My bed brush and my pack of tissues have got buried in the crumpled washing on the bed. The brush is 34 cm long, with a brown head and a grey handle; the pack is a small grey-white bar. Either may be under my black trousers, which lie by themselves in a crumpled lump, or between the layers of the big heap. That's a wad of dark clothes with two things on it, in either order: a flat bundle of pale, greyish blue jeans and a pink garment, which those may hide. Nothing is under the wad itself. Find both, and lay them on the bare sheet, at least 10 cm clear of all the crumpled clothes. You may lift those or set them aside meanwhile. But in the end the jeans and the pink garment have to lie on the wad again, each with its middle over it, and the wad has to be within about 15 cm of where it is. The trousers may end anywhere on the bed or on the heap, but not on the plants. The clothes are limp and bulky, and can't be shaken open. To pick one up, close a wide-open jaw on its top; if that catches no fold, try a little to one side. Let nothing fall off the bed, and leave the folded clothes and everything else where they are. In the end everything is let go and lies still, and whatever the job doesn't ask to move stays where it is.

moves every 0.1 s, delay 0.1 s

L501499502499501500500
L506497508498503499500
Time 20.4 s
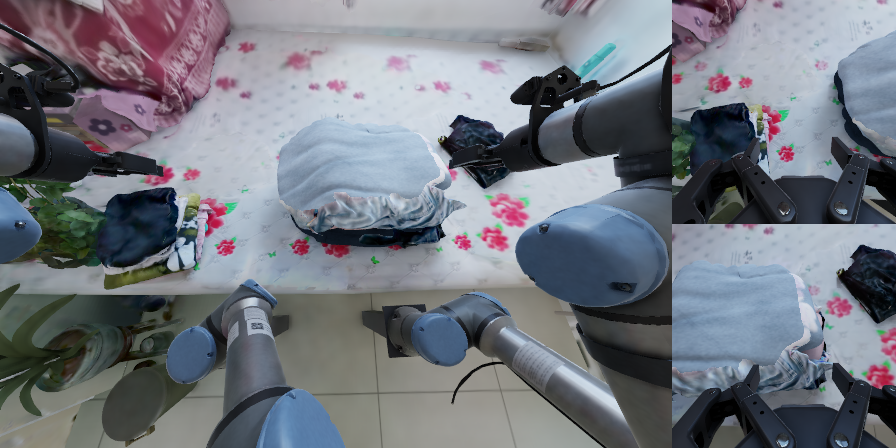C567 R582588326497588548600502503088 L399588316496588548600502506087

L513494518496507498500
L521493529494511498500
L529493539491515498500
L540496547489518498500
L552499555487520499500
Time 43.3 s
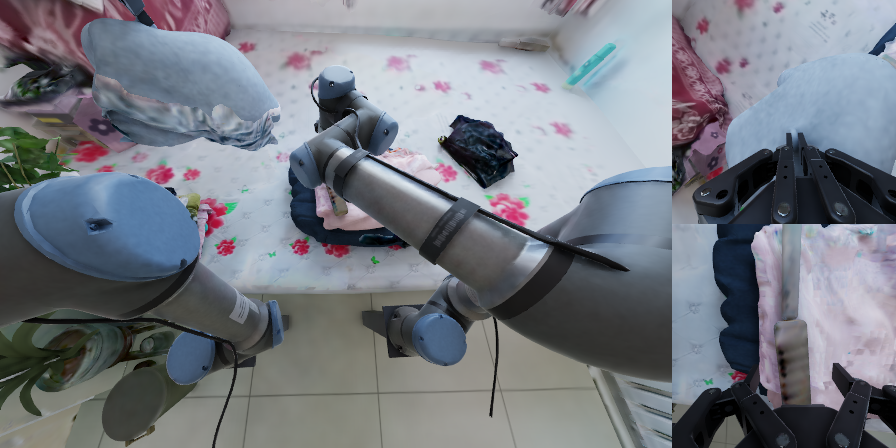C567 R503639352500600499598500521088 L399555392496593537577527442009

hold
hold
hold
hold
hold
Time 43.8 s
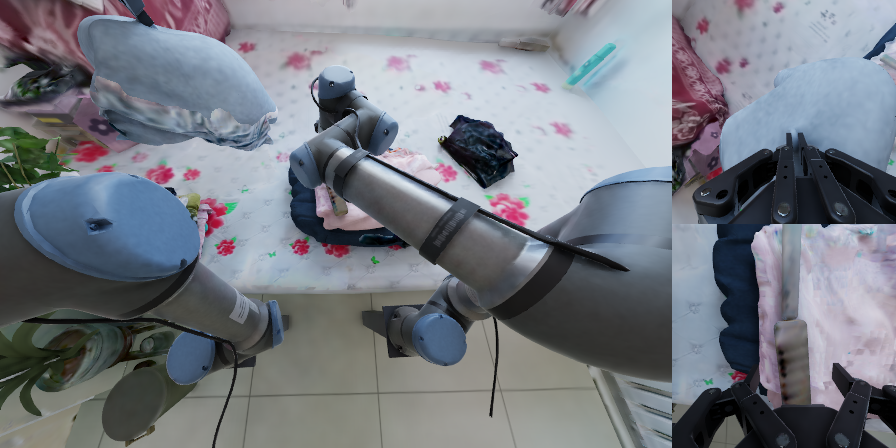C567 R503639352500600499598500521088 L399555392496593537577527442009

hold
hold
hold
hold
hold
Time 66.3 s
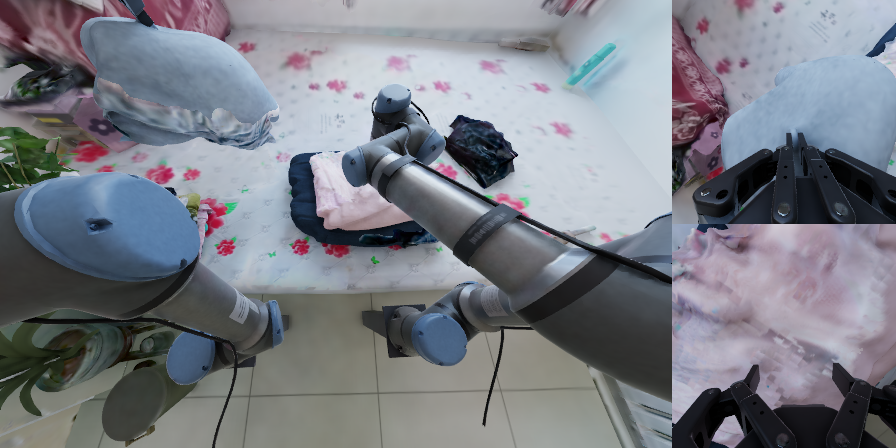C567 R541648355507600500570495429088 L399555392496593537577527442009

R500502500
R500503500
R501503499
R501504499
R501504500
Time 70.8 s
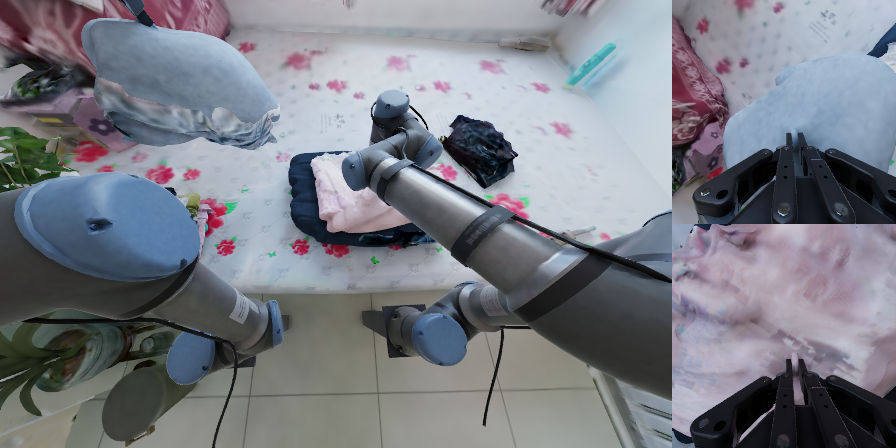C567 R541650355507600501571495429010 L399555392496593537577527442009

hold
hold
hold
hold
hold
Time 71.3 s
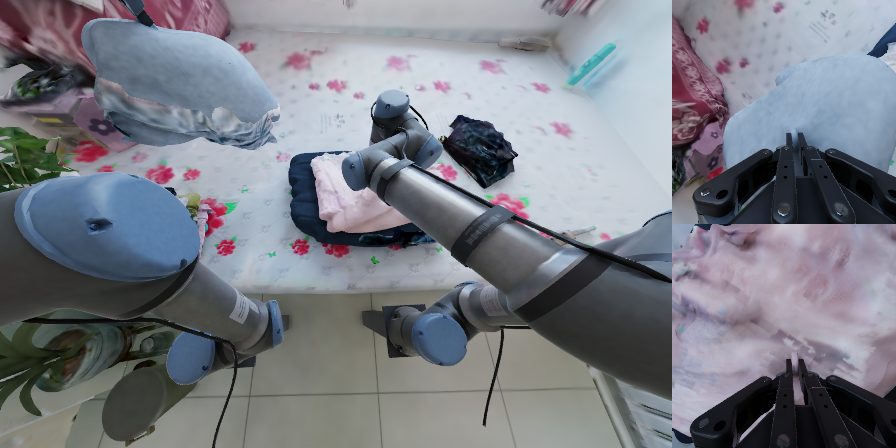C567 R541650355507600501571495429010 L399555392496593537577527442009

R500490500
R500481500
R500459500500500502491
R500445501
R500433501500500503491
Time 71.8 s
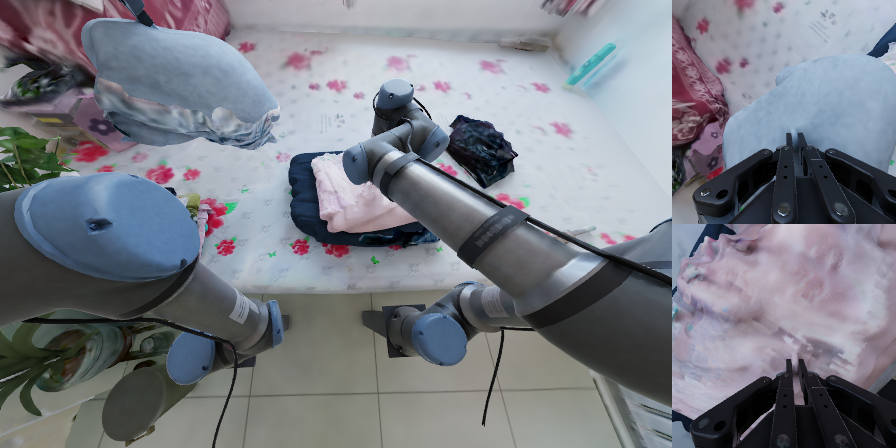C567 R541639355506600500571496429010 L399555392496593537577527442009

R500433501
R504434501500500503491
R507434501
R517436502500500503491
R524438502
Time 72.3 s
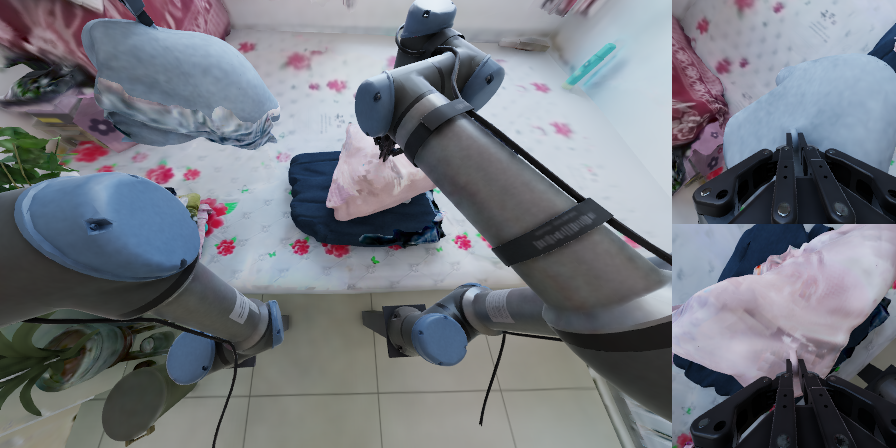C567 R543610356503600500571498429010 L399555392496593537577527442009

R535444503500500503491
R540448503
R528468503
R512486502
hold
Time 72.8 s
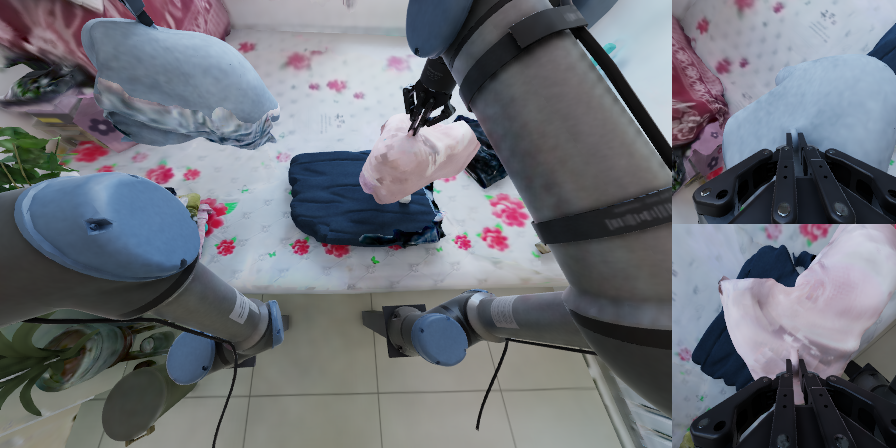C567 R556591357500600500571500429010 L399555392496593537577527442009

hold
hold
R506500504
R526500514
R556501527
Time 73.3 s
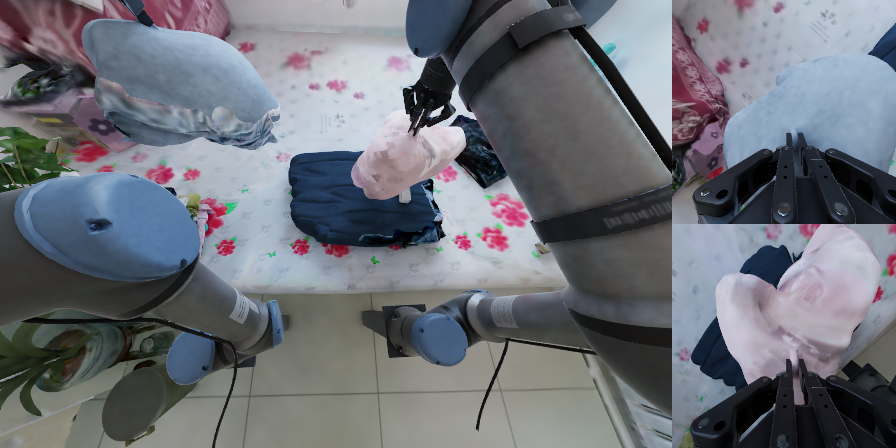C567 R558591357500600500571500429010 L399555392496593537577527442009

R588502536
R615505537
R636508531
R651511519
R600507508
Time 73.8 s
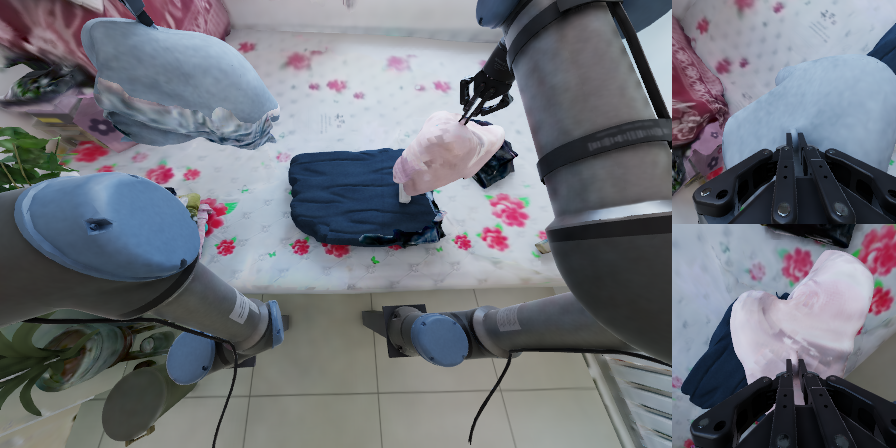C567 R610594372500600500571500429010 L399555392496593537577527442009

R600508497
R604509488
R634513479
R605511476
R566507482
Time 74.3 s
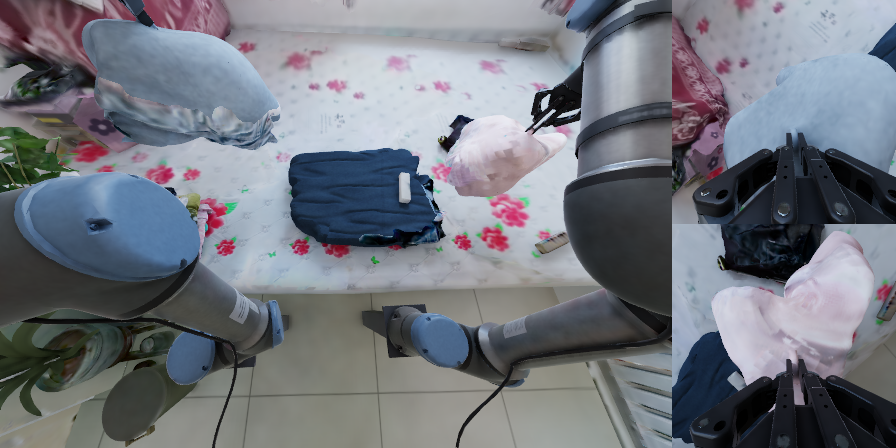C567 R655599368500600500571500429009 L399555392496593537577527442009

R530503491
R507500498
hold
hold
hold
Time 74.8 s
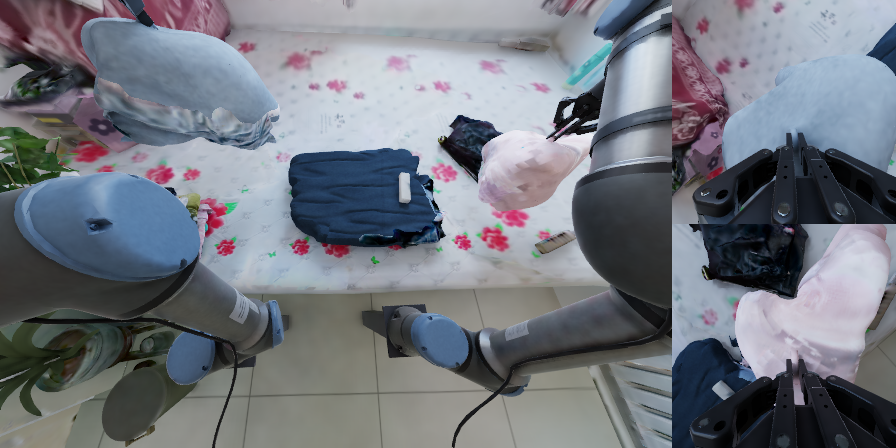C567 R667600364500600500571500429009 L399555392496593537577527442009

hold
hold
hold
hold
hold
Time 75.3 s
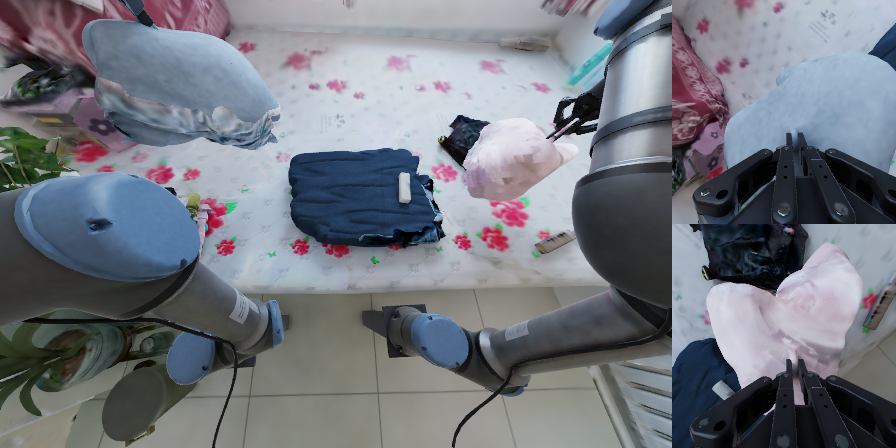C567 R667600364500600500571500429009 L399555392496593537577527442009

hold
hold
hold
hold
hold
